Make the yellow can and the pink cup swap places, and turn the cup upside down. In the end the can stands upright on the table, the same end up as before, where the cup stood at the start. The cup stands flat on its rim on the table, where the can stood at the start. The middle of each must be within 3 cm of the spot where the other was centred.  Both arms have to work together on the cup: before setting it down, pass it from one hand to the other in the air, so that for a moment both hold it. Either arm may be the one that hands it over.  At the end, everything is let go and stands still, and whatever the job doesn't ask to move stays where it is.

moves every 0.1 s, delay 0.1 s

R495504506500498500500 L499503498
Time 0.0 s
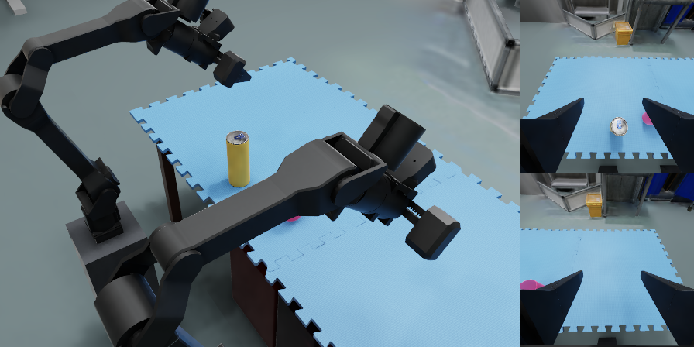C541 R558627380564565541555499416086 L486626484563564543557499418087

R491509511500495500500 L498507497
R481518523500490500500 L496513493499501501500
R473523532501487500500 L494518491499502502500
R468528539501484500500 L492522489499502503500
R467529539501484500500 L492523488499502502500
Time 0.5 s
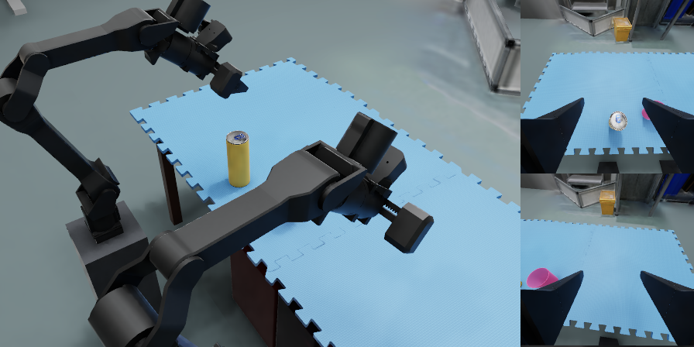C541 R548637392555566552569500427086 L484633480562567541555500417087

R466529539500484499500 L493523488499502502500
R466530540500484500500 L493523488499502502500
R466530540501484500500 L492523488499502502500
R467531540501485500500 L492523488499502502500
R466531540501485500500 L492523488499502502500
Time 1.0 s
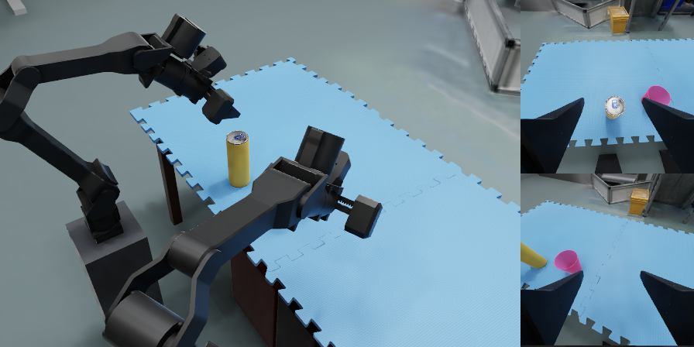C541 R532651409540565564585500447086 L481644474561570537552500415087

R466530540501486500500 L492523488499502502500
R468529538500487500500 L493522489499503502500
R469527537500488500500 L493521490499503502500
R478520527500492500500 L495516492
R485514518501495500500 L497510494
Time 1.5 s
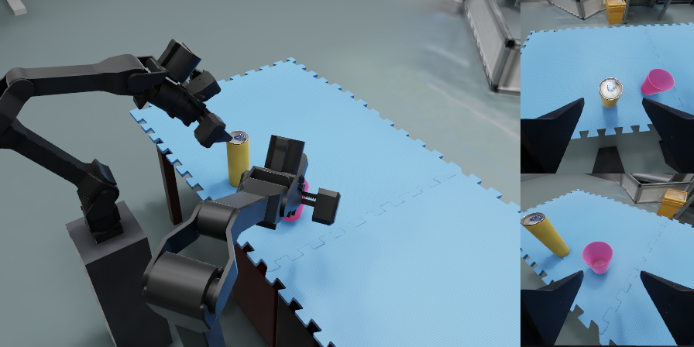C541 R516666428524565572595500467086 L477655469560573534549500413087

R494506508 L499504497
R498501503
hold
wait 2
R501504507 L503506504
R501510513500499500500 L507513507
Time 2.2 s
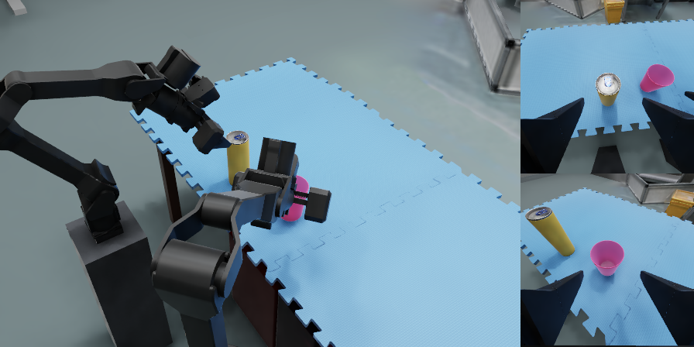C541 R513669431522565573596501471086 L476657468560573533548500412087

R503521524 L514527511499499501500
R506529532500498500500 L519536514
R507531532 L520537513
R508527528 L519532511
R505518517 L513520506
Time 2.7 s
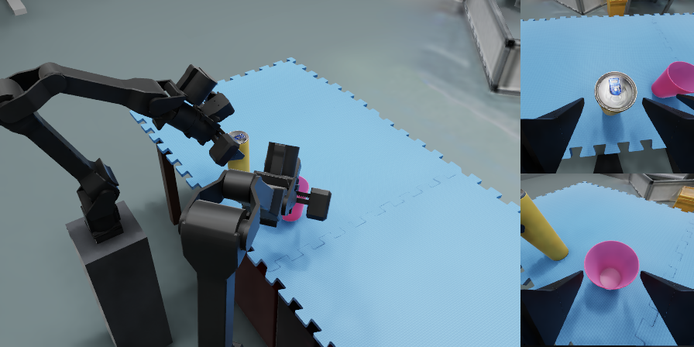C541 R516682445520565573596501472086 L485673474559573534550500413087

R503509510 L507511503
R502504505500501500495 L503507501500500500495
R501503504500501500495 L502505501500500500495
R500502502500500500490 L501502501500500500490
R500500501500500500490 L501501500500500500490
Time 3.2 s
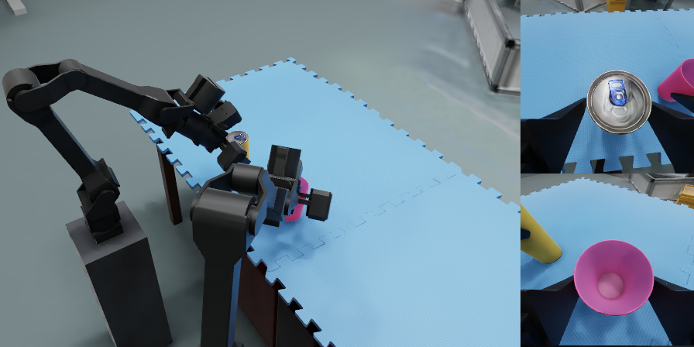C541 R517686448521565573596501472078 L487676475559573534550500413076

R500500500500500500495 L500500500500500500490
R500500500500500500490 L500500500500500500490
R500500500500500500490 L500500500500500500490
R500500500500500500490 L500500500500500500490
R500500500500500500490 L500500500500500500490
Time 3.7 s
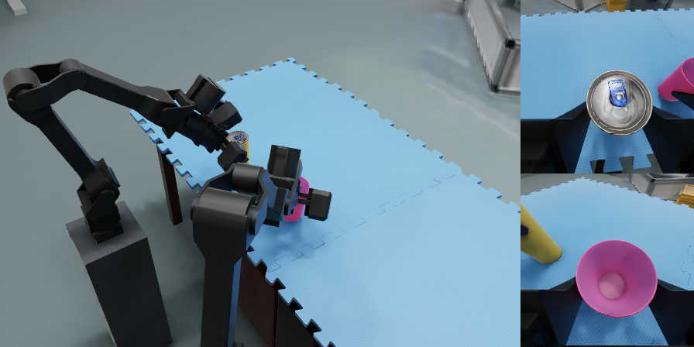C541 R516686448521565573596501472066 L487676475559573534550500413051

R500500500500500500495 L500500500500500500490
R500500500500500500495 L500500500500500500490
R500500500500500500495 L500500500500500500495
R500494499500500500505 L500500500500500500490
R501487499 L500500500500500500495
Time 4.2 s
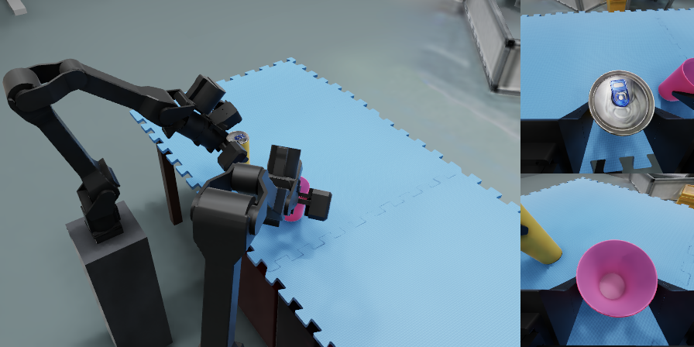C541 R516685448521565573596501472066 L487676475559573534550500413049

R509474494502504504500 L500500500500500500495
R517464490505508507500 L500500500500500500495
R529461482508514511500 L502494498500501500505
R535462476509517514500 L503488497
R540463472510518516500 L511479490500504500500
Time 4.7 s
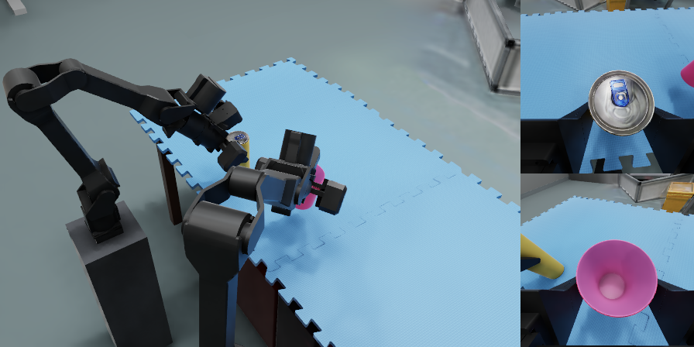C541 R527669441525562574588517456066 L487675474559574533549500413049

R540464472511518516500 L519474483500508499500
R538464474512518515500 L531480471501513499500
R537466475512517514500 L538488463501515500500
R527475482509512510500 L543495457500516500500
R518483488506508507500 L544498458500516500500
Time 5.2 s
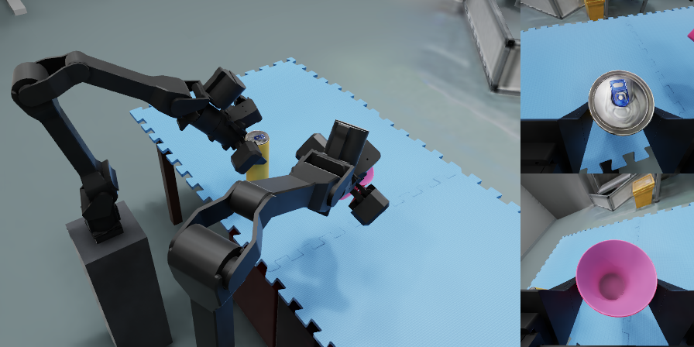C541 R546652429534555576564546439066 L503667460565574520529500404049

R507492495502503503500 L539507463500513499500
R503497498 L533513469500510499500
L521518480500506500500
L512519489500504500500
L505513497
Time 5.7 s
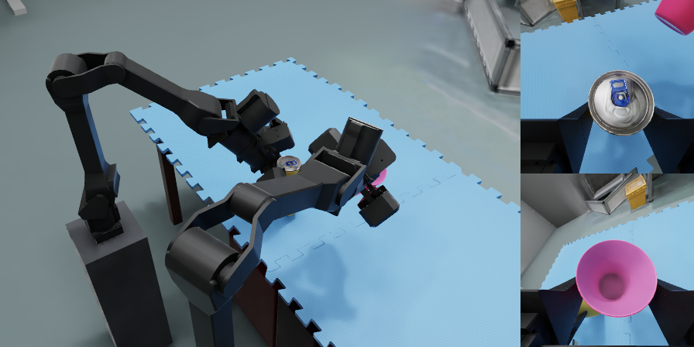C541 R548651428535554576561548438066 L516674447567574509514500401049

L502508499
L501502500
hold
hold
hold
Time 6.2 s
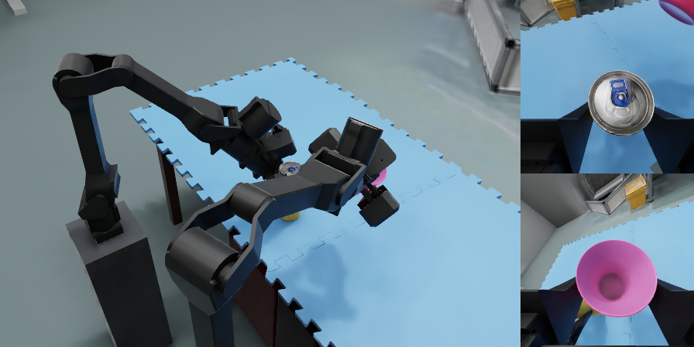C541 R548650428535554576561548438066 L517676447567573509513500401049

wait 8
L500499500500500500537
L500499500500499500537
R496499500503502503500 L501499500500499500526
R493498500506503505500 L501498500
R485498500511505511500 L496493500500500498500
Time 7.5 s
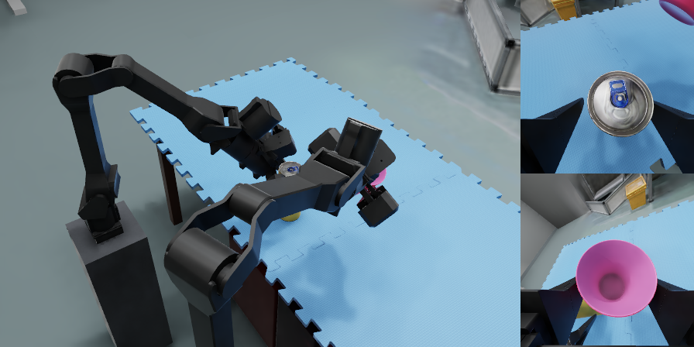C541 R547650428535553577560551438066 L517676446567574509513500401087

R480495499516507516500 L492487499501500496500
R476494499519507520500 L483475497500499493500
R475493499519507520500 L476465495498498491500
R474494499519506521500 L471459490491495489500
R475494499519505522500 L469458486486492488500
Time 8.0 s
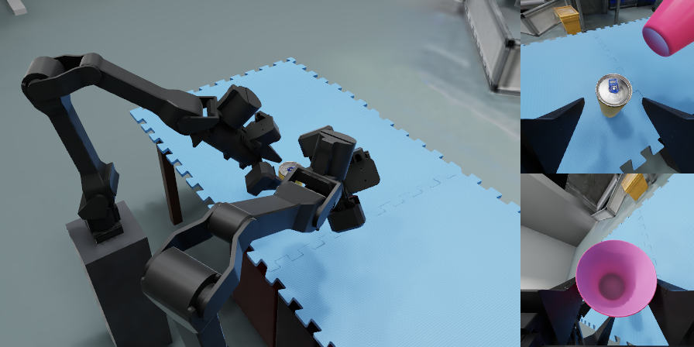C541 R534647428531538587530583453066 L508662445576564509516495401086

R475494499519503523500 L469457483480490488500
R475494499518502523500 L468457481477490489500
R475494499517500524500 L468457481476491489500
R475494499517499524500 L468457480475493489500
R475495499516498525500 L469458481475494490500
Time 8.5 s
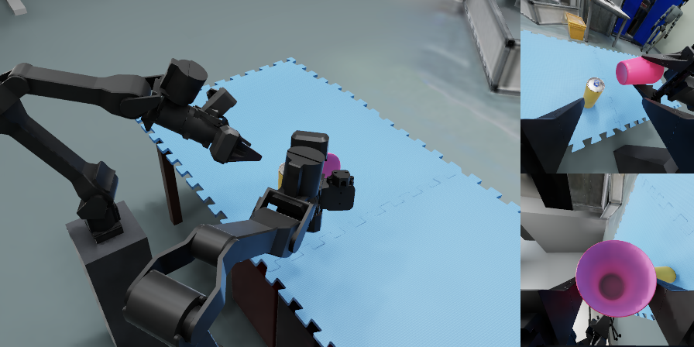C541 R522644428523521595490598481066 L493640435587549501527455415086

R475494499516498525500 L470460482476496491500
R475494499515496525500 L478471486482498494500
R475493499514495525500 L485480492488499496500
R476494498513494525500 L493490496495499498500
R476494498513493525500 L498496499
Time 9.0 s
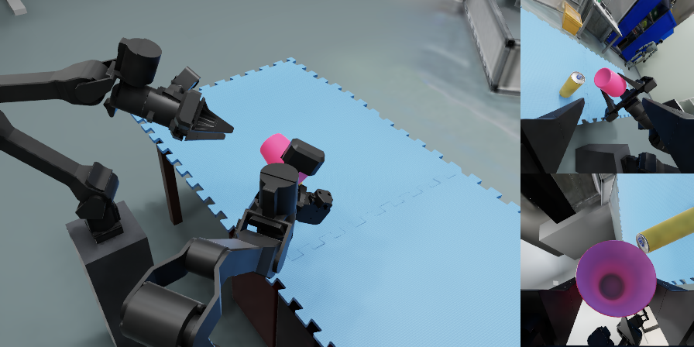C541 R511641427514506599453588501066 L484628429592539493525431432086

R477495498512492525500
R478495499510492524500
R484497499507494518500
R489498500505496512500
R496499500502498505500
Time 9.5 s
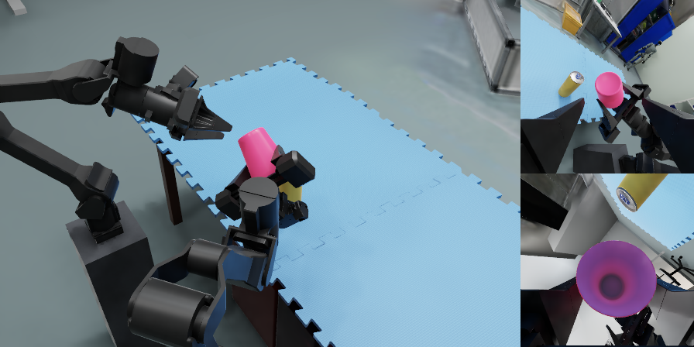C541 R501638427503492600423563507066 L484627429592539494525431432086

hold
hold
hold
hold
L504503500498500499500
L509506501496501498500
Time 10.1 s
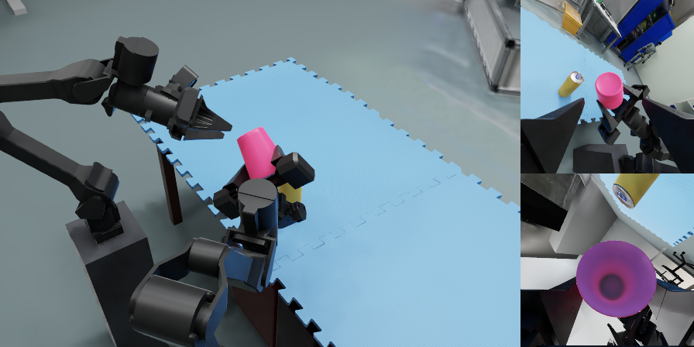C541 R500638427503491600421561507066 L484627429592539494524431432086

L519510502495501497500
L526512501495501497500
L525511499497501498500
L522509498
L514505498
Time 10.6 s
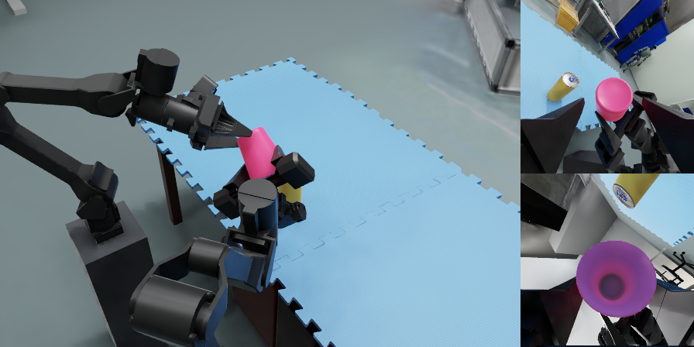C541 R500638427503491600421561507066 L494632429593535490521425437086

L508503499
L505502499500500500495
L504502500500499500495
L502501500500500500490
L501501500500500500490
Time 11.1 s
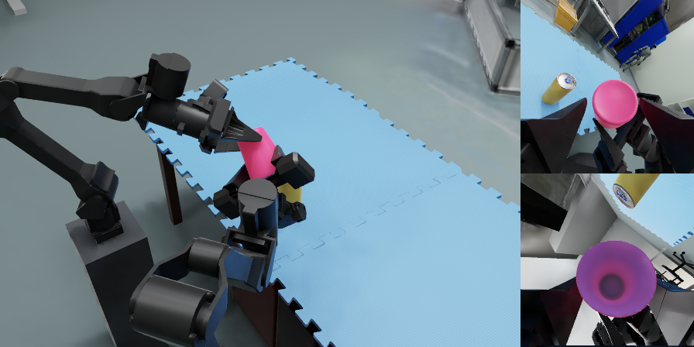C541 R500638427503491600421561507066 L498633429593535490521426436077

L500501500500500500490
L500500500500500500490
L500501500500500501490
L500499500499500500490
L500499500499500500495
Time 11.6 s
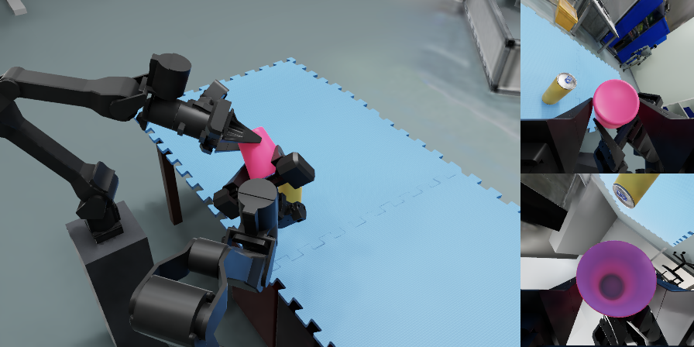C541 R500638427503491600421561508066 L498634429593535490521426436060

L500501500500500500490
L500499500500500500490
L500500500500500500495
L500499500500500500490
L500500500500500500495
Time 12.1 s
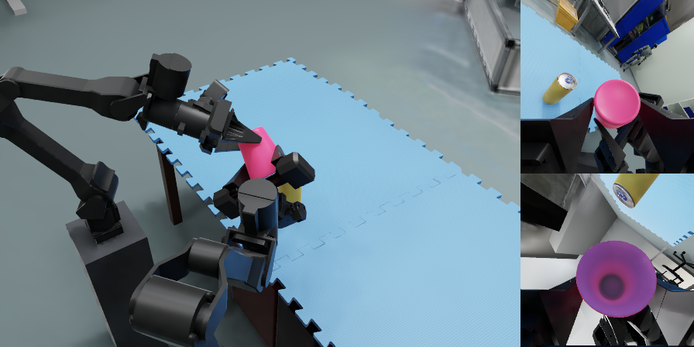C541 R500638427503491600421561508066 L498634429593535490521426436057

R499501499500500500520 L500500500500500500495
R499500498500500500520 L500500500500500500495
R500499491500501500512 L500500500500500500505
R500498485
R501497472500503500500 L498499507503499501500
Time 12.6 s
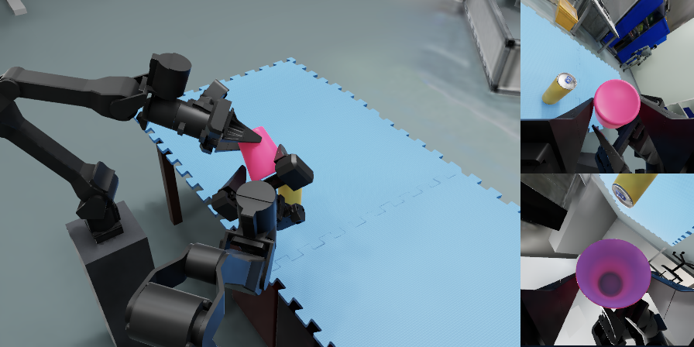C541 R500638425503491600421561508086 L498633429593535490521426437057

R500495462500504500500 L495498514505498502500
R500497468500504501500 L492507528512496506500
R500498478 L490517538517494510500
R500498489 L490532545521493513500
R500500496 L491542547522494515500
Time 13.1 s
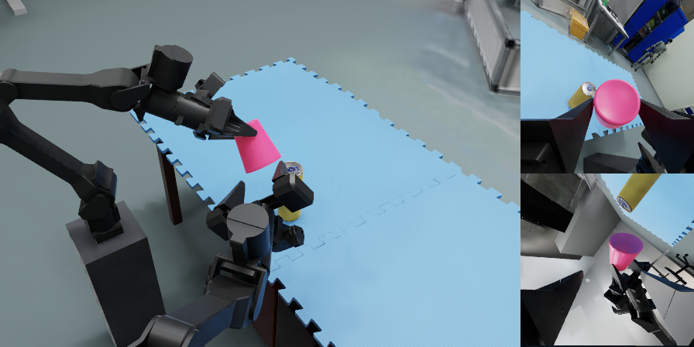C541 R500636411508491599422561512086 L494637441589545503532440426057

L491548547521495518500
L490548547520496519500
L490549546518498520500
L491549545516499521500
L492548538513500519500
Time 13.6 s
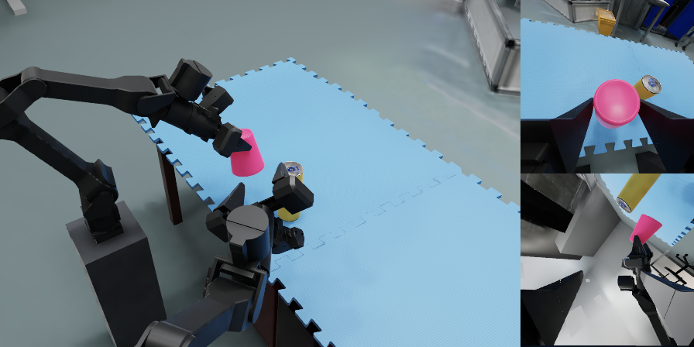C541 R500636411508491599422561512086 L489661464571566526549481415057

L493548531510501515500
L495540519506501509500
L497533510503500505500
L499520503
L499510501
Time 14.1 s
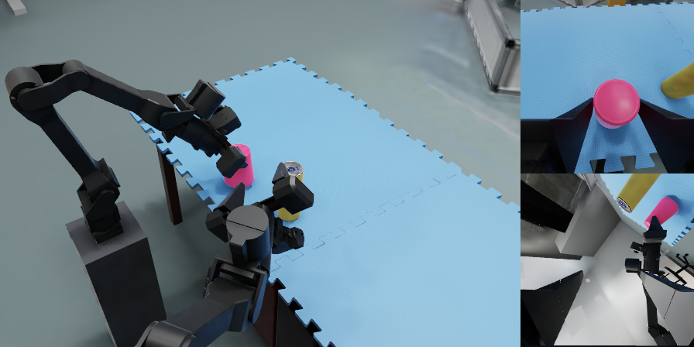C541 R500636411508491599422561512086 L486681475558574534550501413057

L500503500
L499502500
L499502500
L499502500
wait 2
L500501500500500501529
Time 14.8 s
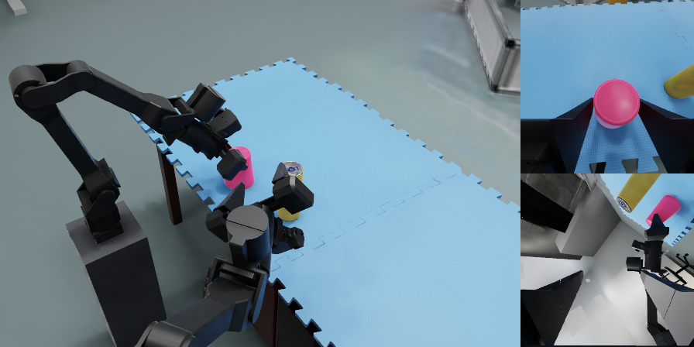C541 R500636411508491599422561512086 L486681475558574534550501413057

L500500500500500501529
L500499500500500500519
L500497500
L496490498
L493483496
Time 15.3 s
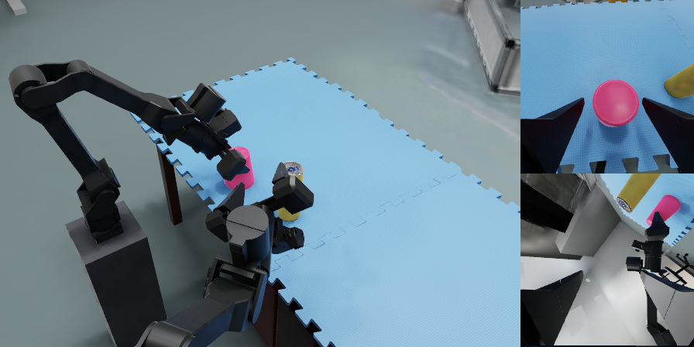C541 R500636411508491599422561512086 L485681475557574534550501413086

L487468492
L481457489
L483463490
L488475493
L495487497
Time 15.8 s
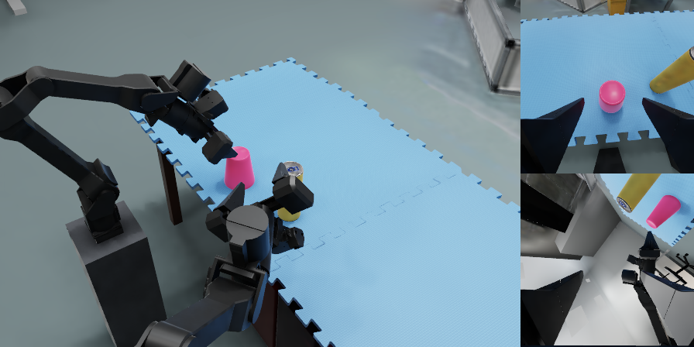C541 R500636411508491599422561512086 L479666471557574534550501413086

L498495499
hold
hold
hold
hold
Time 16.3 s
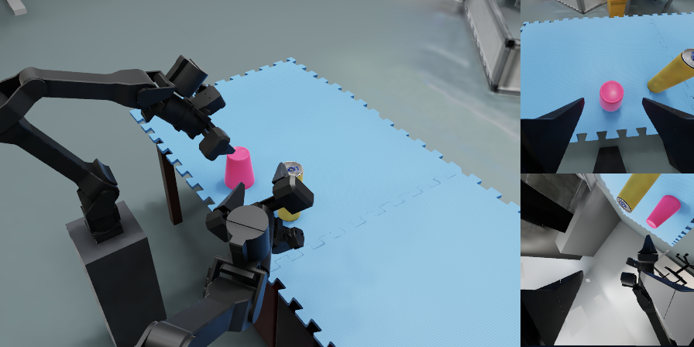C541 R500636411508491599422561512086 L478664471558574534550501413086

hold
hold
hold
hold
hold
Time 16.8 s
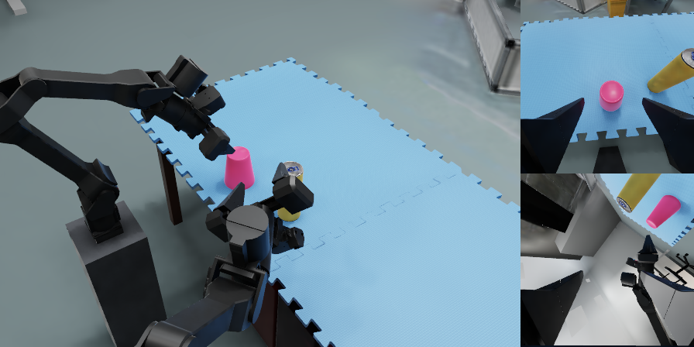C541 R500636411508491599422561512086 L478664471558574534550501413086

hold
hold
hold
hold
hold
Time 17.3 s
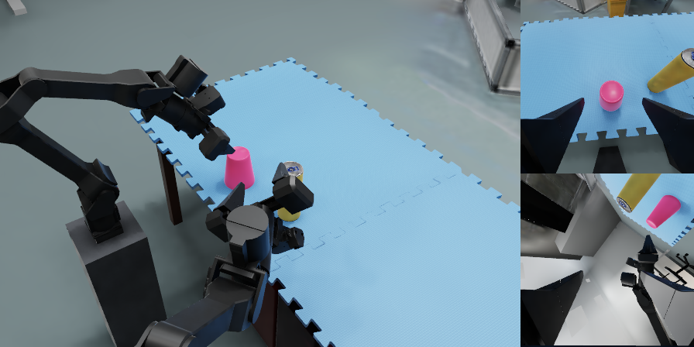C541 R500636411508491599422561512086 L478664471558574534550501413086

done
